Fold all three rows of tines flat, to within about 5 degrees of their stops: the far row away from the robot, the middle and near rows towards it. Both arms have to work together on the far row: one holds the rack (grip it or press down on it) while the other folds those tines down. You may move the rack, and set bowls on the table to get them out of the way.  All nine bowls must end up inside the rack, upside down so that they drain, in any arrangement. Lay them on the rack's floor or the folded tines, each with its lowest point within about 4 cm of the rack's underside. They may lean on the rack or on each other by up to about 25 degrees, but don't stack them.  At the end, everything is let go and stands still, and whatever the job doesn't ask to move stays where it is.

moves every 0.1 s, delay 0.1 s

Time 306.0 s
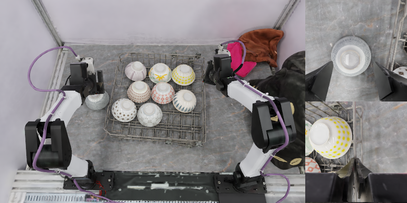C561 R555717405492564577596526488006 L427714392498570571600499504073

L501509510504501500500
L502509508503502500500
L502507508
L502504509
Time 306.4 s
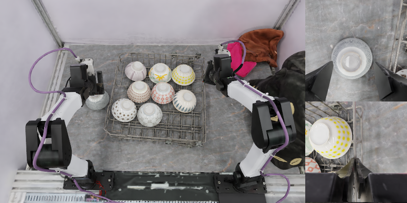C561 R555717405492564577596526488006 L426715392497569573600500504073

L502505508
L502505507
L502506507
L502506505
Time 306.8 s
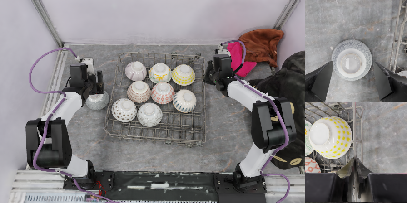C561 R555717405492564577596526488006 L426715393498568574600500503073

L501503504
L501500502
hold
hold
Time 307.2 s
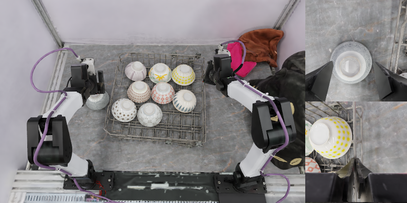C561 R555717405492564577596526488006 L427716394499567574600499502073

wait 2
L498505496499499500500
L496510494498499500500
L495512493
L494511494498498500500
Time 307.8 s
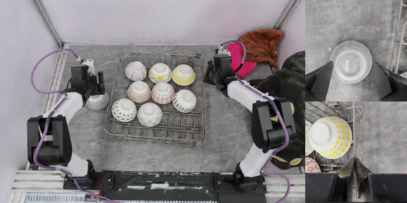C561 R555717405492564577596526488006 L426718393499568573600499502073

L495509496
L496507497
L497508498498499500500
L497509499
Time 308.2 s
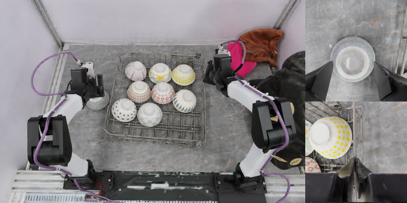C561 R555717405492564577596526488006 L425721392498569572600499504073

L498508500497500500500
L498505501
L498502501
hold
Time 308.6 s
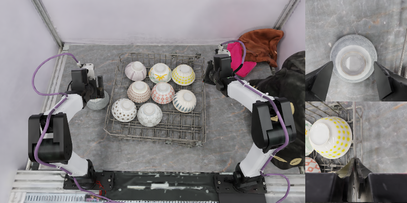C561 R555717405492564577596526488006 L425724391498571570600499504073

L499498501
L499498501
L499498501
L499498501
L499498501
L499498501
L500498501
L500498501
L500498501
L500498502
L500498502
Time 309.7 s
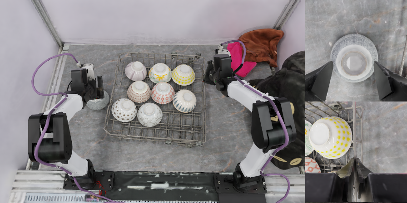C561 R555717405492564577596526488006 L425724391498571570600499504073

L500498501
hold
hold
hold
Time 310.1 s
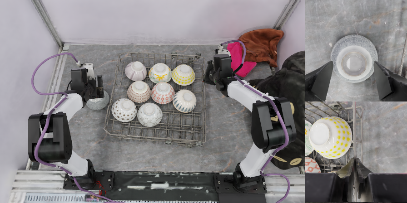C561 R555717405492564577596526488006 L425723391498571570600499504073

hold
L501502501500501501500
L502505502500502501500
L502505502
L502507502499502501500
L502507502
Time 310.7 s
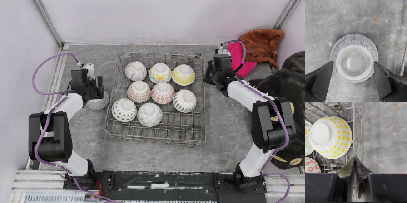C561 R555717405492564577596526488006 L425725391498572569600500503073

L502508503499501501500
L502506503
L502504503
L502500504
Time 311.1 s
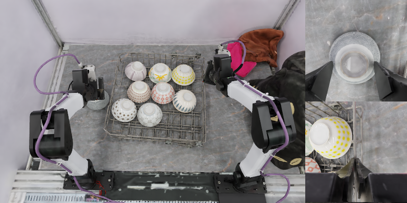C561 R555717405492564577596526488006 L425727391498574567600501502073

L502500504
L502500504502501500484
L502500504502501500484
L501500503501500501487
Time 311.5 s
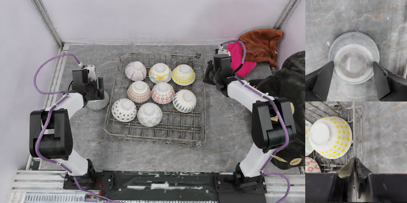C561 R555717405492564577596526488006 L425727391499573568600500502065

L501503500
L500503499
L500503499
L500503499
L500503498499500500488
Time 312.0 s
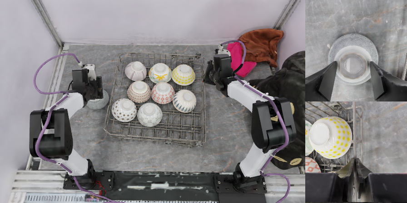C561 R555717405492564577596526488006 L425726392499573569600500502059

L500503498499500500488
L500504497499500500490
L500505495498500500494
L500505495498500500494
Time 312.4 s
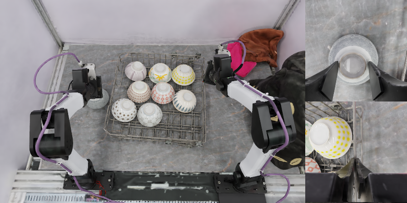C561 R555717405492564577596526488006 L425726393499572570600501502053

L500505496498500500494
L500505496498500500460
L500505496
L500505496
L500505496
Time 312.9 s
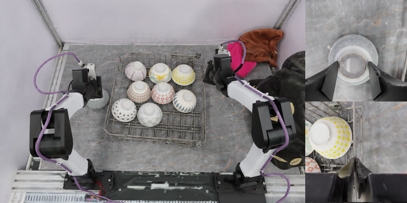C561 R555717405492564577596526488006 L425726393499572570600501502053

L500505496
L500505496
L500505496
L500505496
L500504496
L500504496
L500504496
L500504496
L500504496
L500504496
L500504496
L500504496
L500504496
L500504496
L500504496
L500504496
L500496496
L500487496
L500467496
L500448496
L500425497
L500426503504500500490
L500407511510500500490
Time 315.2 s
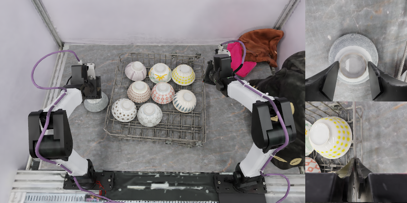C561 R555717405492564577596526488006 L425723389498580560600501502052

L501423513513500500490
L501425512512500500490
L501428512513500500490
L509435509513503500490
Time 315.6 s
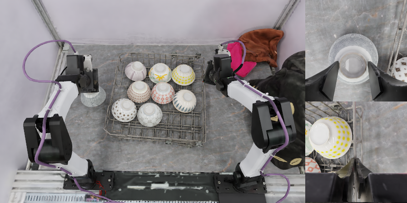C561 R555717405492564577596526488006 L424711389498581559600501502052

L516440508515505500490
L530448501515509499490
L539452497514511499490
L544454495515513499490
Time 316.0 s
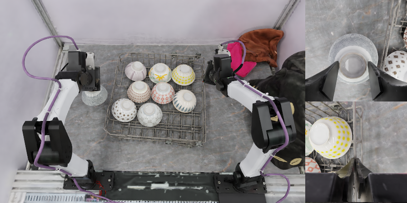C561 R555717405492564577596526488006 L429706387501581558600502497052

L533459497514510499490
L532464495513509498490
L533465495512509498490
L541464492513511497490
